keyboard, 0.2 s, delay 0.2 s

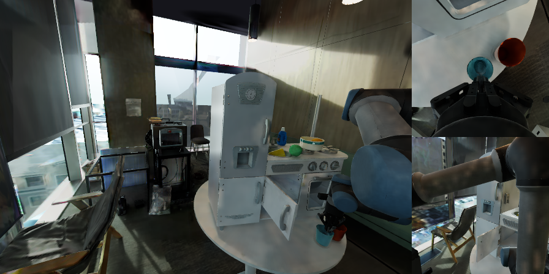R 664 638 684, 2 100 3, 98 -1 -18, 8. Camera 754, 1 23 97, 100 -3 0

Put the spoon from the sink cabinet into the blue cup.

> f1 x8
